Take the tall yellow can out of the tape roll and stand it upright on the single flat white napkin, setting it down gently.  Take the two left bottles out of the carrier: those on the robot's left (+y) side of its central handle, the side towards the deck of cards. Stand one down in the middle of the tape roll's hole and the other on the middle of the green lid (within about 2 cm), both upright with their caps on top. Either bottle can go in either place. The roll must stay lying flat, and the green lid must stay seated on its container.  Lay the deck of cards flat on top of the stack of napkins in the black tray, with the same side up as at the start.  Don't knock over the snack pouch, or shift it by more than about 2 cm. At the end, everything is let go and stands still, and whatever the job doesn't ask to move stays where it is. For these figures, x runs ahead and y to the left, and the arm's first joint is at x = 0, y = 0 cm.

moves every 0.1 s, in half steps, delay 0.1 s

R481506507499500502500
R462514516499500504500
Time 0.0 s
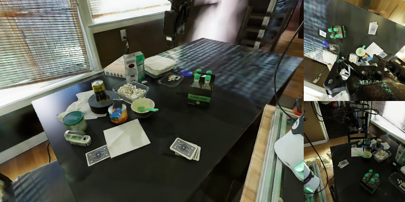C536 R520542374499598522455519413089e623450305

R438522525498500506500
R419528534498500508500
R408530542497502510500
R403530546497502510500
R402530548497504510500
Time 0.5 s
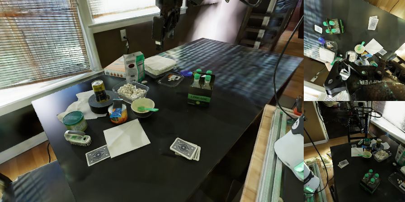C536 R510546378495598521455516412089e616449311

R402530548497504510500
R400530548498504508500
R400530548498502508500
R400528549500502508500
R400528549499502510500
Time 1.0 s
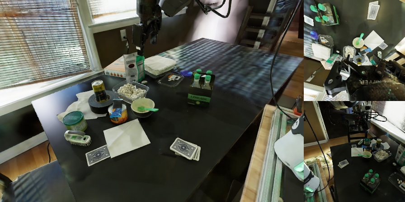C536 R494552384489598519454512412089e602449321

R402530550499502510500
R402530550500502508500
R402532550500502508500
R402534550500502508500
R402536550502502509500
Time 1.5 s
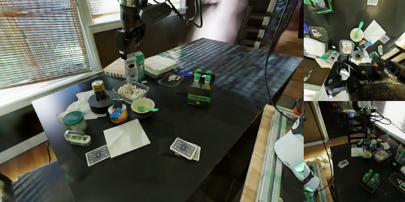C536 R479558391484597517454508412089e590453330

R402536550502502509500
R402538550502502509500
R400538548500502508500
R400540548500502508500
R401542546500500508500
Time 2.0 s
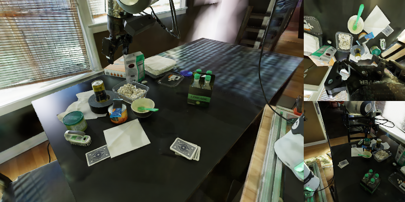C536 R464565398479596516453505412089e578460339

R401546544502500509500
R401548544502500509500
R402552542502500509500
R404554542502500509500
R408558542502500509500
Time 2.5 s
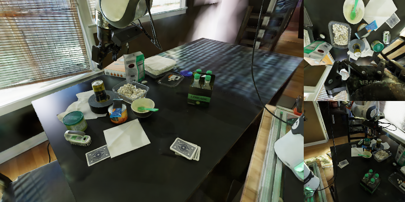C536 R450574404474595515453501412089e567470347

R418556538502500507500
R432546532503500505500
R441540529
R451532525
R458528521
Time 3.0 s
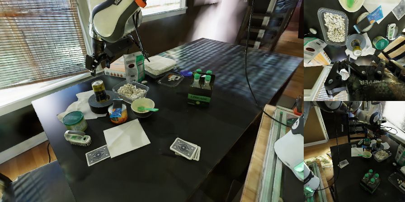C536 R440583408471595514453499412089e559481353

R465524519
R472520519
R476518518506500502500
R478518517
R481518515
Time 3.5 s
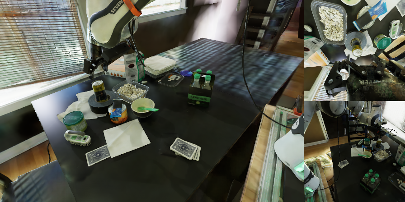C536 R436588410471595514453498412089e556486354

R481518515
R483512514
R485508514
R488502513
R488500513
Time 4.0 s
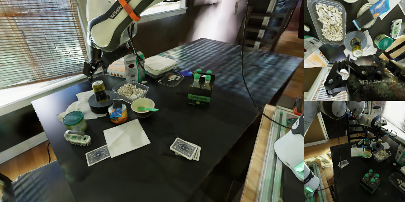C536 R435590410470595514453498412089e555488355

R490500514
R490500512
R491500510
R494502507
R495502503
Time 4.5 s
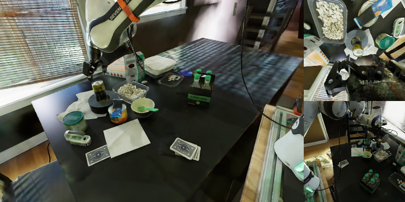C536 R434590411470594516453500412089e554489355

hold
hold
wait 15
R501516504
R499534510
R495550515
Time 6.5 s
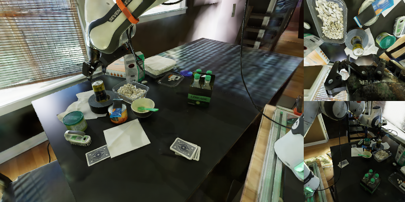C536 R433591412470594516453500412089e553490355

R490560520
R486548519
R482542518
R478534517
R479530515
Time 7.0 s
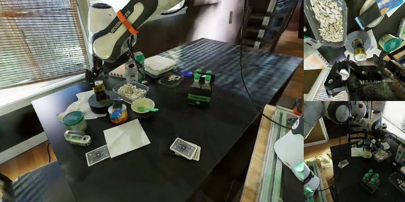C536 R433600413471594516452500412089e551495356

R479526515
R480524513
R480522511
R480522511
R481522509
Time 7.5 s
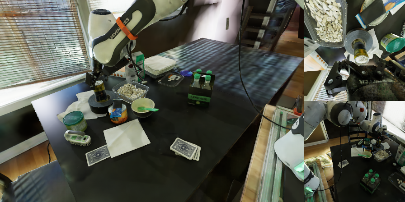C536 R432604414471594516452500412089e550499357

R483522509
R485516510
R487512509
R487506509
R488504507
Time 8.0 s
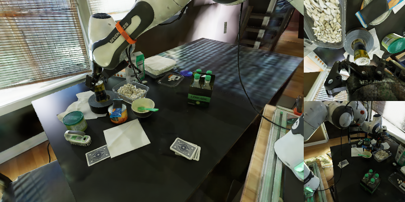C536 R431607415471594515452500412089e549502358

R489502507
R490504505
R492504506502496501460
R494504505500496500460
R497502503500496500460
